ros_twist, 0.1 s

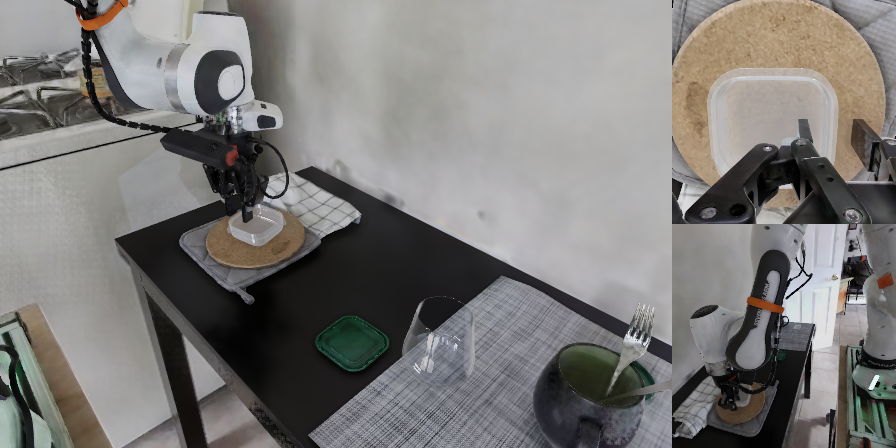R 458 250 57, 0 0 -100, -28 96 0, 33. Camera 98 -432 507, 56 63 -53, 75 -66 1

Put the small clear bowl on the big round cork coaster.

twist: {linear: {x: 0.000, y: 0.000, z: 0.000}, angular: {x: 0.01, y: -0.01, z: -0.03}}
gripper: {position: 0.034}
